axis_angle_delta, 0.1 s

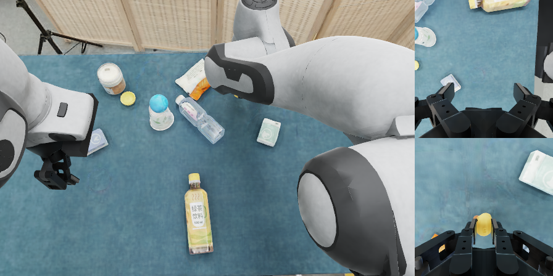R 636 -67 77, -1 0 -100, -99 -14 1, 20. L 327 251 299, -2 -2 -100, -100 -4 2, 85. Camera 166 -6 836, 38 3 -93, 8 -100 0

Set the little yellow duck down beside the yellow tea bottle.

right position: -3.4 0.2 2.1; rotation: 0.70 0.69 -0.20 0.3; gripper: 0.0
